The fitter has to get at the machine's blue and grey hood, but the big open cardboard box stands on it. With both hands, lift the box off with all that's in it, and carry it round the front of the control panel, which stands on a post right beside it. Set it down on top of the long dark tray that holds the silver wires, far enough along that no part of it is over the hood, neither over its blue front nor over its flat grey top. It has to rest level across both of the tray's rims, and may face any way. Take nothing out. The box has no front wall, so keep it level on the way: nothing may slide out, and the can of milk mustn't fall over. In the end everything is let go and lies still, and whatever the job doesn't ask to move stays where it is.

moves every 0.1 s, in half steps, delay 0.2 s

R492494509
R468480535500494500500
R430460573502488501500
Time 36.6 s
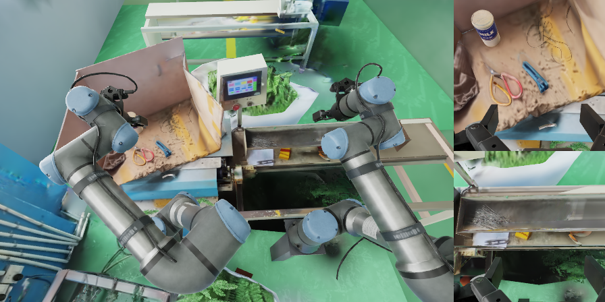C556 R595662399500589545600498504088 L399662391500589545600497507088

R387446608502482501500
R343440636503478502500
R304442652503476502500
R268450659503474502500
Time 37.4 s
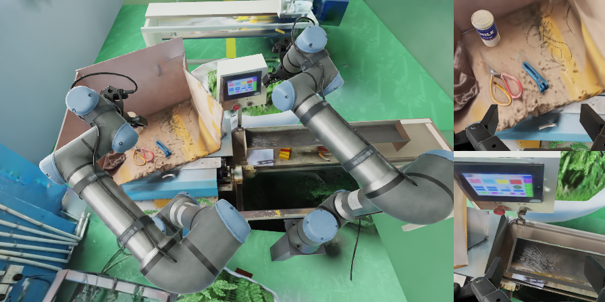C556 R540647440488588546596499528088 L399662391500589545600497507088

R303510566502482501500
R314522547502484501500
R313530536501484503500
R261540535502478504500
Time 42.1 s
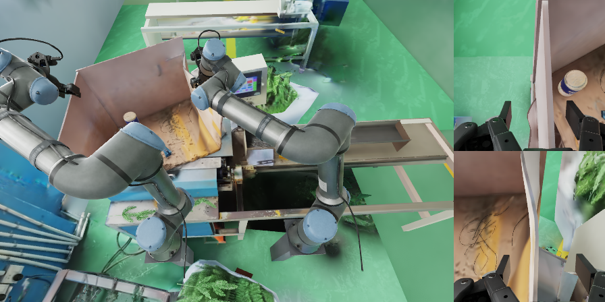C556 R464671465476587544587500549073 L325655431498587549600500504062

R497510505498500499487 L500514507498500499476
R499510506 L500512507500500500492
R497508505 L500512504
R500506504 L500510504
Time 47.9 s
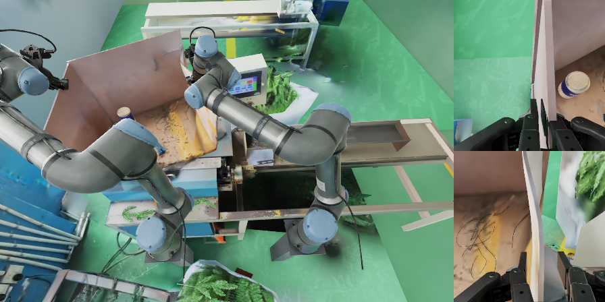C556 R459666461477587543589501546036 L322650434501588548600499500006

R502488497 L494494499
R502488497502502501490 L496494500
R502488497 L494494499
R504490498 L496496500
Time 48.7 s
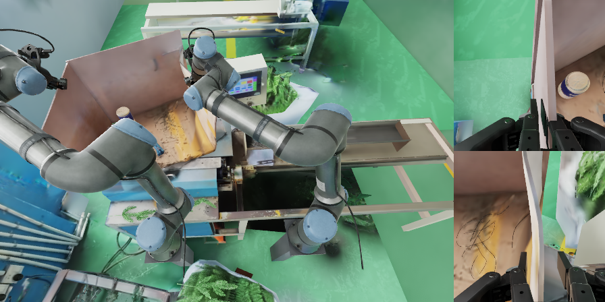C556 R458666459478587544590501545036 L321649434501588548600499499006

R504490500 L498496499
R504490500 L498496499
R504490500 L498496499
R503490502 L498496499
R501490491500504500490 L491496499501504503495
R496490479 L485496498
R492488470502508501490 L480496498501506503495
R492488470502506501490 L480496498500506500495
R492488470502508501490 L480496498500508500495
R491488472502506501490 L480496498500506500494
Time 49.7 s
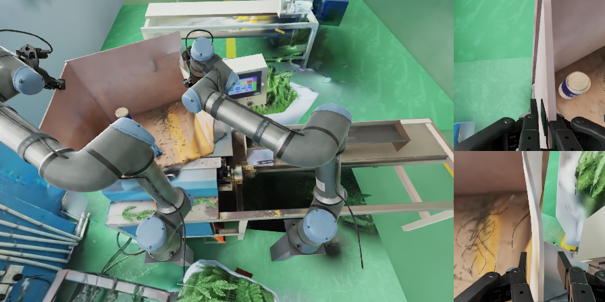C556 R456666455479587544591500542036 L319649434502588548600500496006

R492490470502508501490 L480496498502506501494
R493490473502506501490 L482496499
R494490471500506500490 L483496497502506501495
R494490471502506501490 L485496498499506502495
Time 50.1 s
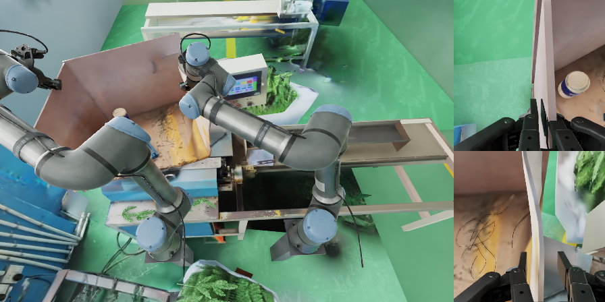C556 R454665450481587545592500538036 L316649433504588548600499492006

R493490468502508501490 L482496499499508502495
R494490471502508501490 L484496500500506500495
R494490471500506500490 L484496500502506501495
R494490471500506500490 L484496500502506501495
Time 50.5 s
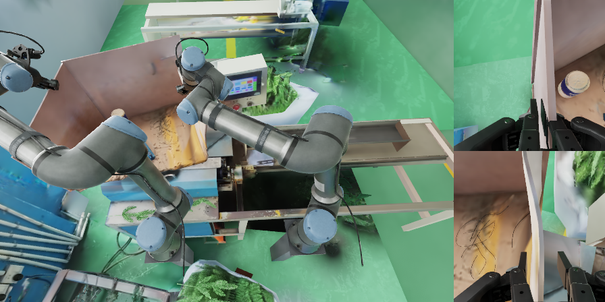C556 R452665444483587546594500535036 L313649433506588548599499488006

R492490470502506501490 L484496500501506503495
R494490471502508501490 L484496500500506500495
R494492471502508501490 L486496501500506500495
R494490471502508501490 L487496502502506501495
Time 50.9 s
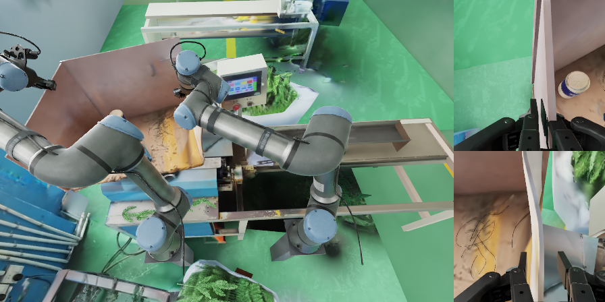C556 R450665438485587547595500531036 L311649433508588547599500484006

R496492470502508501490 L489498503501506503495
R496490470502508501490 L489496503502506501495
R495490469500508500490 L488498505500508500495
R495490469500508500490 L489496503500508500495
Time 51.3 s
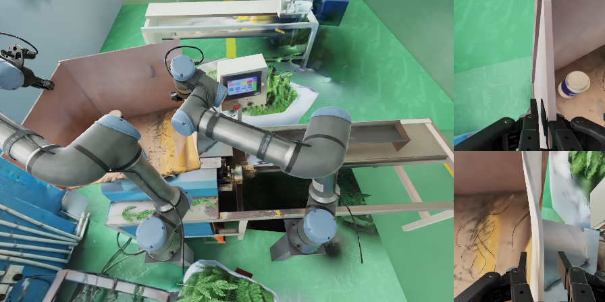C556 R448665433487587548596500527036 L309649434510587547598500480006

R495490469500508500490 L488496505499508502495
R495492472502506501490 L489496503501506503495
R498492471502508501490 L493498508502508501495
R501492470502510501490 L498498511502508501495
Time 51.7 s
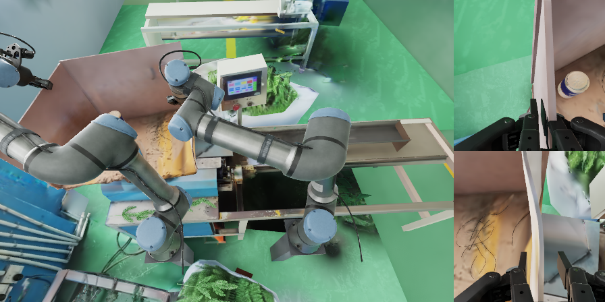C556 R447665427489587548598500522036 L308649435513588547597499475006

R500490468502510501490 L500496516500510500494
R502490469502510501490 L502496517499510502495
R500490468500510500490 L502498517500510500495
R500492468500510500490 L503498515502510501495
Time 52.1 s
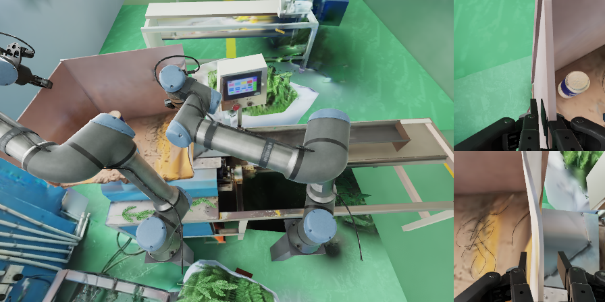C556 R446665421492587549599500516036 L307649437515588546595499469006

R500492468500510500490 L501496514502510501495
R500492472501510503490 L501496514501510503495
R505492475501510503490 L508496518500510500495
R510492478502510501490 L515498522502510501495
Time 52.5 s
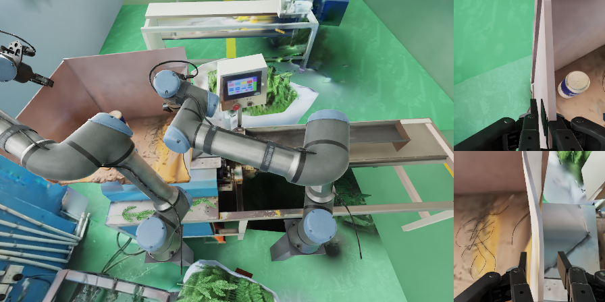C556 R445665416495587549599500511036 L308649439518587545593499464006

R514492480502510501490 L519498527500510500495
R514492480500510500490 L519498527501510503495
R512492479500510500490 L519496527500510500495
R513492477500510500490 L520498525502510501495
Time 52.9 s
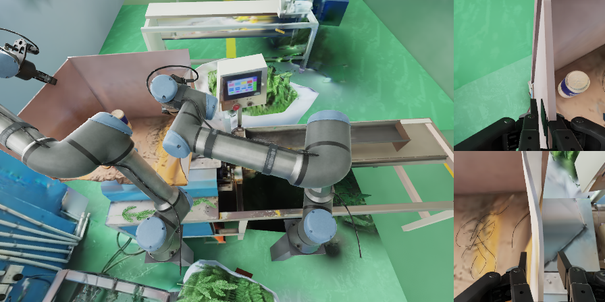C556 R447665411498587550600500504036 L311649444521588544591499458006

R512490479502510501490 L519496527502510501495
R513490482502510501490 L518496524501508503495
R513492485502508501490 L519496523500508500495
R516492488500508500490 L520498521500508500494
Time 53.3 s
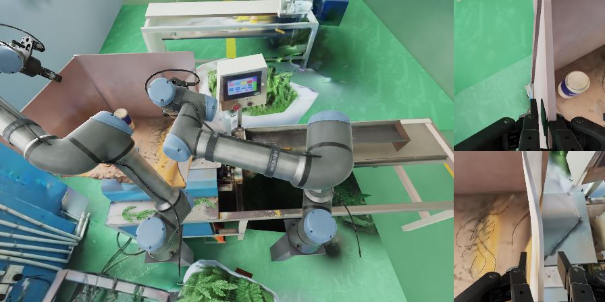C556 R448665407501587550600500498036 L315649449523587543588500452006

R518492489499508502490 L523498520500508500494
R518492489500508500490 L524496523501508503494
R518492489501508503490 L525496521501506503494
R518492489502506501490 L524498523502506501494
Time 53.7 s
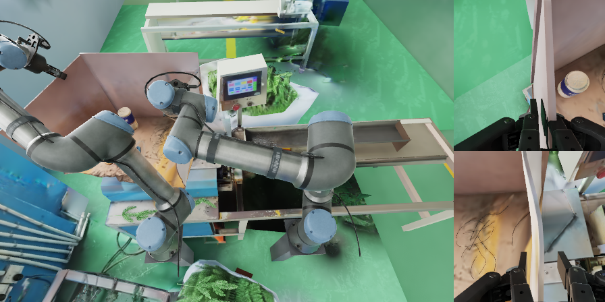C556 R450665405504587549600500493036 L319649452526587541586499449006

R518492489502508501490 L525498521502506501495
R515492490500506500490 L523496520502506501494
R517494491500506500490 L524496518500506500494
R518494492499506502490 L524498518500506500495
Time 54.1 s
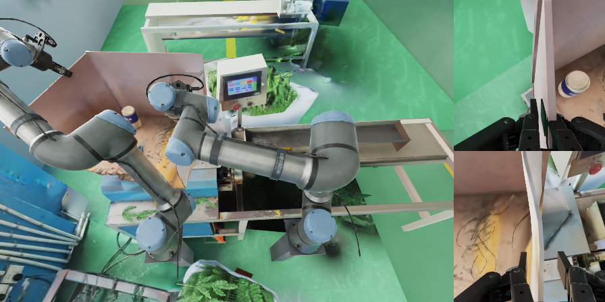C556 R453665403506587550599500489036 L323649455527587540584499445006

R521494491500506500490 L528498519500506500494
R521494491500506500490 L528498519502506501494
R521492491502506501490 L528498519502506501495
R521494491502506501490 L528498519502506501494
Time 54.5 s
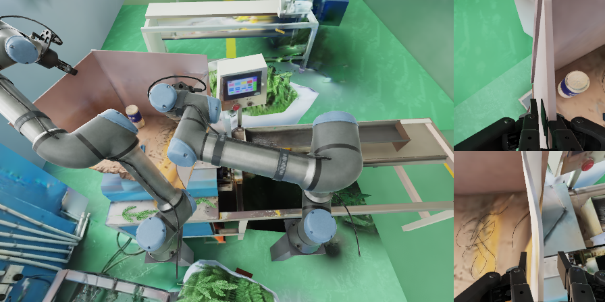C556 R455665402508587549599500485036 L328649459529587539582499442006

R521492491502506501490 L529496517501506503495
R519492495 L526496515501506503495
R522492494499504502490 L527496513
R524494495499504502490 L528496511500504500494
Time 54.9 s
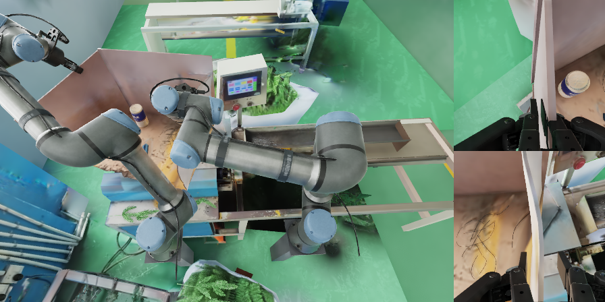C556 R459665400510587549598500482036 L334649462530588538579500439006

R526494492499506502490 L532496512500504500494
R527494493 L533494510
R527494493500504500490 L531496511502504501495
R526494494500504500490 L531494511502504501495
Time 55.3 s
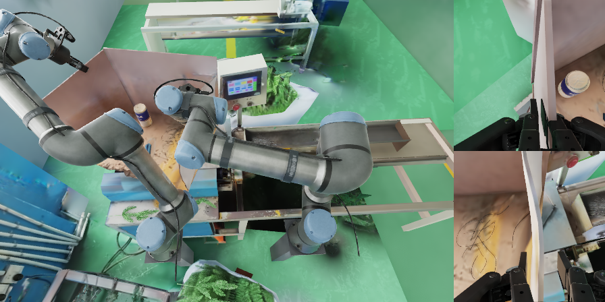C556 R462665399510587548598500479036 L338650464531588537578499437006

R525494493 L531494511
R525494493502504501490 L531494511502504501495
R526494492 L531494506
R528494491502504501490 L533492503502504501495
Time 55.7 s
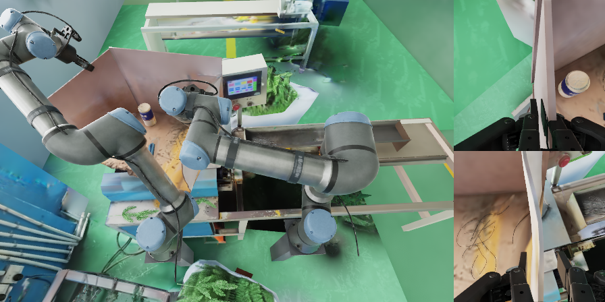C556 R466665398512587548597500477036 L344650466532588536576499435006

R532494493 L533494498
R532494493 L534494501
R532494493499502502490 L534494501502502501495
R530494492 L534494501
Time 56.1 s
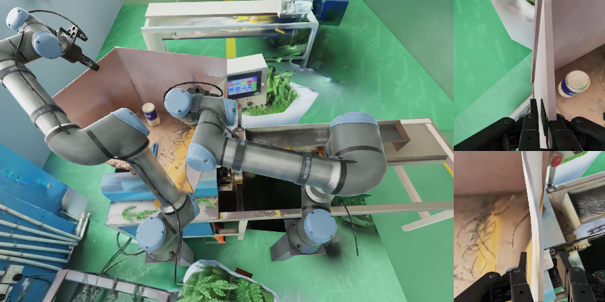C556 R471665396512587548597500475036 L350650466533587536575499434006

R531494490500504500490 L534494501502504501495
R530494492 L532494500
R530494492 L532492497
R532496493 L532494493
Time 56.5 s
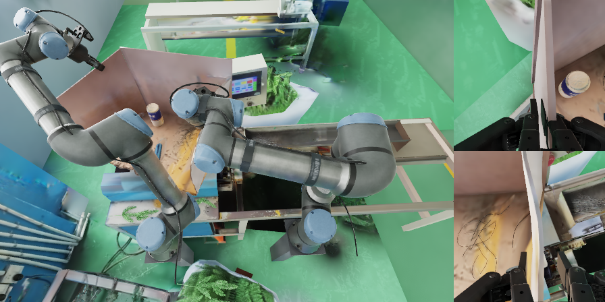C556 R476665395513587548597500474036 L356650467533587536574499433006

R535496492 L532494493
R536496490 L534494494
R536494490 L532494493
R536494490 L533494491
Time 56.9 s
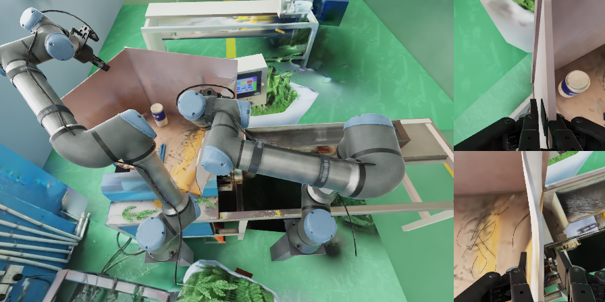C556 R481665394514587548596500473036 L361650466534587535574499433006

R535496492 L533494491
R533496491 L530494492
R533496491 L530494492
R533496491 L529494489
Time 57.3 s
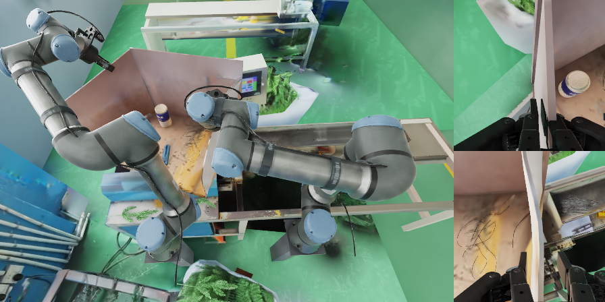C556 R487665392514587548596500473036 L367650464533587535574499433006

R535496492 L530494487
R535496492 L530494487
R536496493 L530496487
R536496493 L530496487
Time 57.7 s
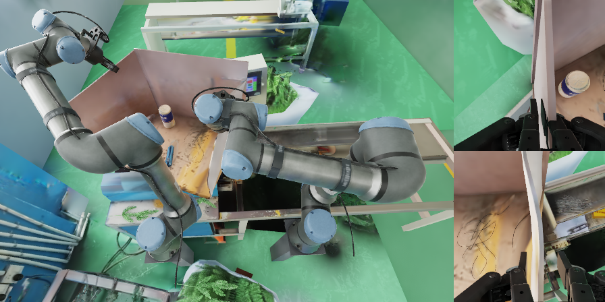C556 R493665390514587548596500474036 L373649462533587536574499433006

R536496493 L530496487
R535494492 L528494488
R535496492499498502490 L528494488501498503495
R535496492 L527494485
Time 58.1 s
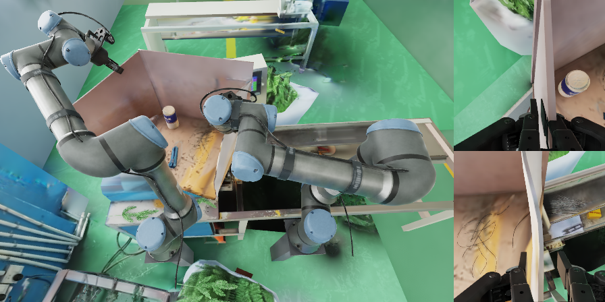C556 R498665389513587548596500474036 L378650461533587536574499433006

R536498493 L527496485
R534496494 L527496485502498501495
R535496495500498500490 L529496486
R536496493 L529494486
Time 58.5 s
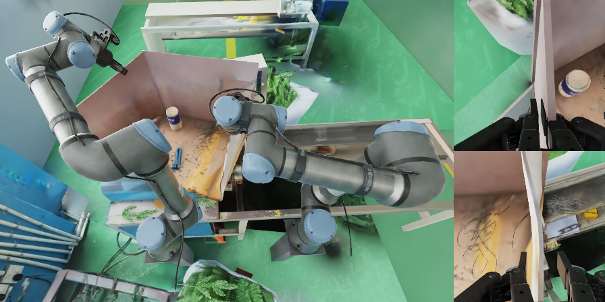C556 R504665388513587548597500474036 L384650458533588536574500433006

R536496493 L529494486500498500495
R534496494 L526494487
R535498495500498500490 L526496487
R535498495 L527496485502498501495
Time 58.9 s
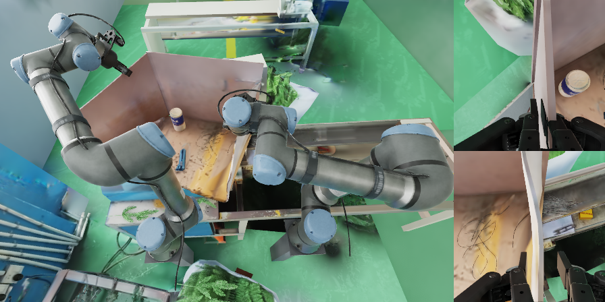C556 R509664387512587548597500475036 L388649456532588536575499434006

R537498496500496500490 L527496485
R536496498 L527494485502496501495
R537496496 L527496485
R537498496500498500490 L529496486
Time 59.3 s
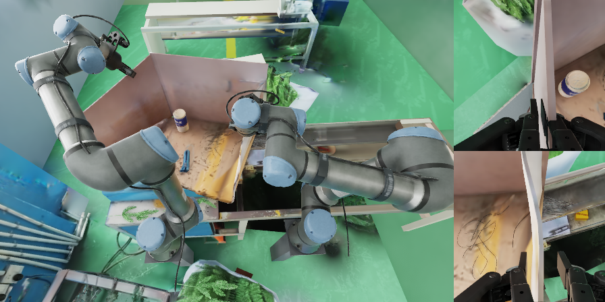C556 R516664386511587548597500477036 L394649453532587536576499435006

R537498496 L527496485502498501495
R534498497 L526496487
R534496497500498500490 L526494487
R535498499500496500490 L526496487501498503495
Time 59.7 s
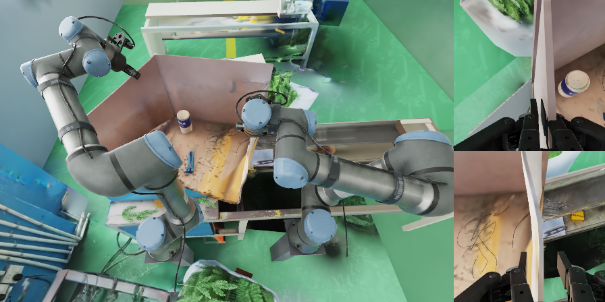C556 R521664385511587548598500478036 L398649451532587537577499436006

R537498500 L526496487
R537498500 L526496487502496501495
R536496498502498501490 L528494488
R538498499 L529496486502496501495
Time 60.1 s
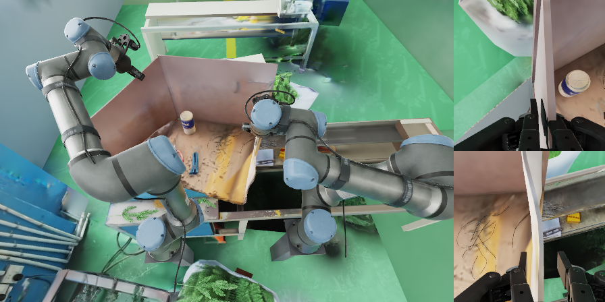C556 R527664385510587548598500480036 L403649449531588537578499437006

R538498499500496500490 L528496488
R535498499 L525496489
R534496501 L525496489502498501495
R534498501500498500490 L527496490502496501495
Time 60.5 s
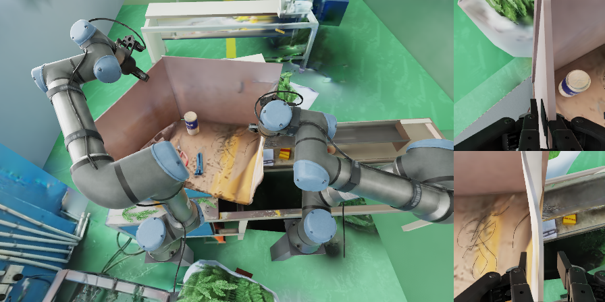C556 R533664385509587549598500481036 L408649447530588538579499438006

R536498502 L528496488
R537498500502496501490 L527496490
R536498502 L527496490502498501495
R536498502 L527496490500496500495
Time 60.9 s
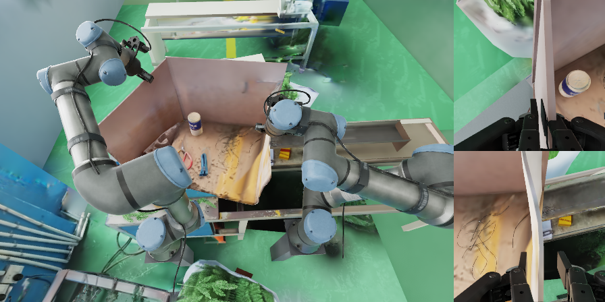C556 R539664385509587549598500483036 L413649445529588538580500440006

R536498502500498500490 L527496490
R534498501 L525496489500496500494
R536498502499496502490 L525498489
R535498504 L524496491
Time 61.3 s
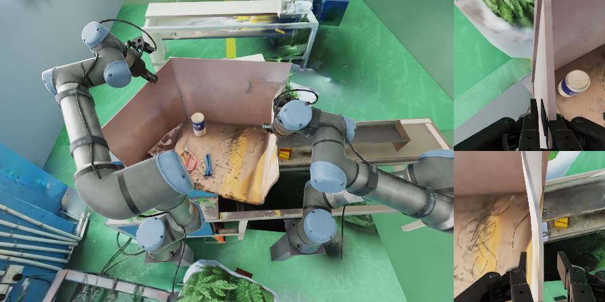C556 R545664385508587549599500485036 L418649443529588538581499441006

R536498505500496500490 L526496492502498501495
R535498504 L527496493502496501494
R536498505500496500490 L527496490
R536498505 L527496490502496501495
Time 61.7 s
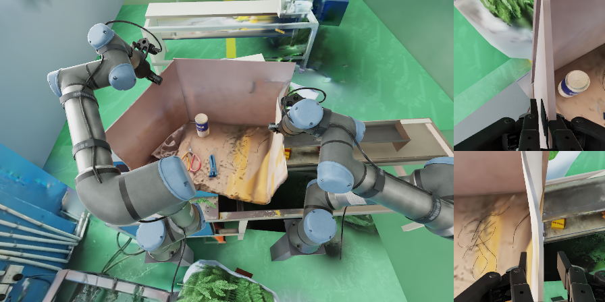C556 R551664386507587549599500487036 L423649441528588539582499443006

R536498505 L527496490
R533498503500498500490 L526496492
R534498506 L526496492502496501495
R534498506500496500490 L526496492
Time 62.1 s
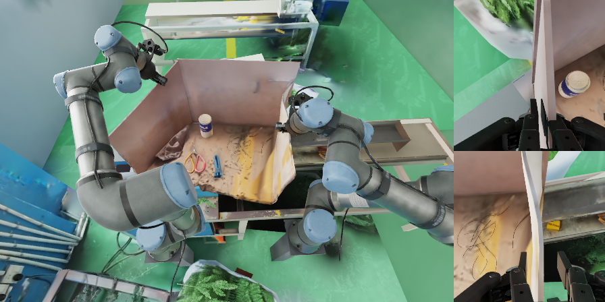C556 R556664387506587549599500488036 L427649440528588540583499444006

R535498507 L527496493
R535498507502496501490 L526496492502498501495
R535498507 L526496492
R535498507502496501490 L526496492502496501495
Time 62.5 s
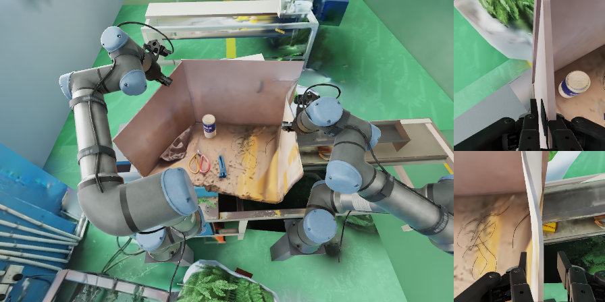C556 R562664388505587549599500490036 L432649438527587540584499446006

R535498504 L526498494
R534498506 L525498493502496501495
R534498506500498500490 L525496493502496501495
R533496507 L526496492
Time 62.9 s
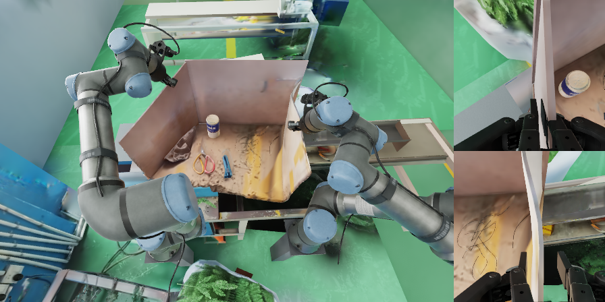C556 R568664389504587550600500492036 L437649437526587541585499447006

R535498507500496500490 L527496493500496500495
R535498507 L526496494
R535498507500496500490 L526496494500496500495
R534496506 L526496494
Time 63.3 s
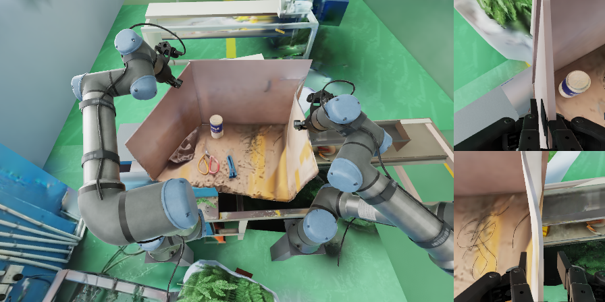C556 R574664390503587550600500494036 L442649436525588541586499449006

R534498508500496500490 L525496493502496501494
R533498507 L525496493
R533500507 L525496493502496501495
R533498507500498500490 L525496496
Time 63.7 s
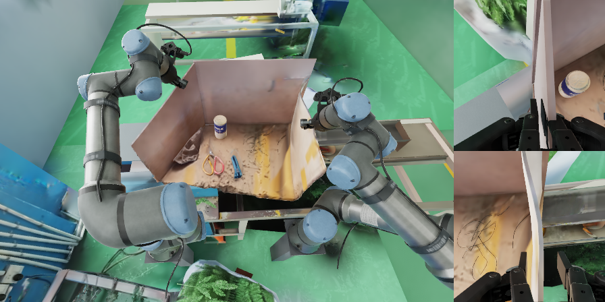C556 R579664391502587550600500495036 L446649435525588541587499450006

R533498510 L526496494502496501495
R533498510500496500490 L526496494
R534498508 L526498494502496501494
R534498508502496501490 L526496494
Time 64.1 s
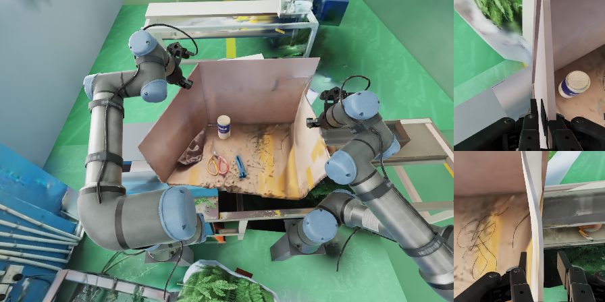C556 R585664393501587549600500497036 L451649434524588542588499452006

R534498508 L525496496502496501495
R532498509502496501490 L524496495
R532498509 L525496496502496501495
R532498509 L525498496
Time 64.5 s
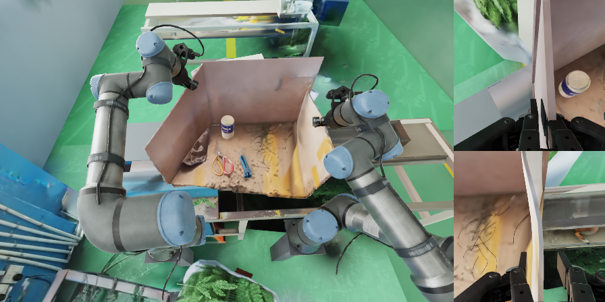C556 R591664394500587550600501499036 L456649433523588543589499454006

R532498509500498500490 L527496497502496501495
R533496510 L526498499
R533494510500496500490 L526498499500496500494
R533494510 L526498499
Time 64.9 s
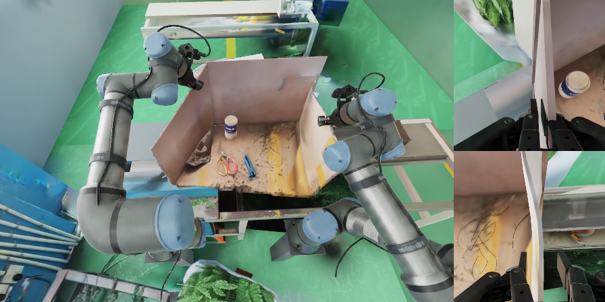C556 R597665396499587549600501501036 L462649432522588543590500455006

R532494512503496499490 L526496499502496501495
R531494511 L524494498
R531492511 L524494498502496501495
R531494511500498500490 L526496499
